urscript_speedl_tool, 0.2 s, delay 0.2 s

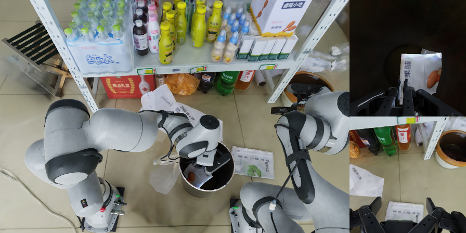R 479 740 479, 5 87 49, 100 -1 -9, 90. L 158 972 325, 7 99 -12, -82 -1 -57, 9. Camera 1138, 2 85 52, 100 -2 0

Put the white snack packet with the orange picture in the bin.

speedl(in_tool([0.000, 0.000, 0.000, 0.00, 0.00, 0.00]), a=5) # right
rq_move(0) # right
speedl(in_tool([-0.002, 0.001, -0.002, 0.00, 0.00, 0.00]), a=5) # left
rq_move(254) # left
